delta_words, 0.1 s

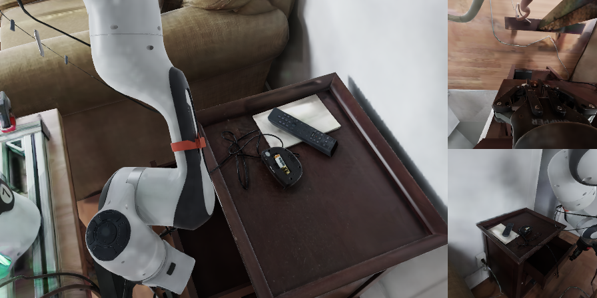R -112 859 228, 15 99 8, -36 -2 93, 27. Camera 1026, 0 83 55, 100 0 0

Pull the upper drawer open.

R left 19 up 1 near 8 tipnear 2 cw 1 tipleft 2 close 26
